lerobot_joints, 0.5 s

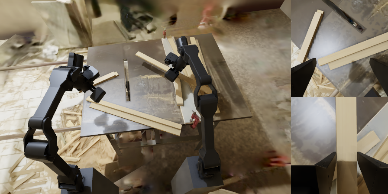R joints 3 135 129 -65 -8 -42, 531 -242 102, 32 16 -93, 71 -69 12, 30. L joints -12 97 95 -61 9 33, 391 187 201, 39 -24 -89, -71 -69 -13, 86. Camera -139 -27 900, 54 -3 -84, -10 -99 -2
{"right_j1.pos": 3.4, "right_j2.pos": 134.6, "right_j3.pos": 128.8, "right_j4.pos": -65.0, "right_j5.pos": -8.1, "right_j6.pos": -42.3, "right_grip.pos": 35, "left_j1.pos": -12.5, "left_j2.pos": 97.2, "left_j3.pos": 94.9, "left_j4.pos": -61.5, "left_j5.pos": 8.6, "left_j6.pos": 33.1, "left_grip.pos": 100}

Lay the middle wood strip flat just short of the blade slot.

{"right_j1.pos": 3.4, "right_j2.pos": 134.6, "right_j3.pos": 128.8, "right_j4.pos": -65.0, "right_j5.pos": -8.1, "right_j6.pos": -42.3, "right_grip.pos": 23, "left_j1.pos": -23.1, "left_j2.pos": 122.7, "left_j3.pos": 114.2, "left_j4.pos": -76.5, "left_j5.pos": 16.3, "left_j6.pos": 64.0, "left_grip.pos": 100}
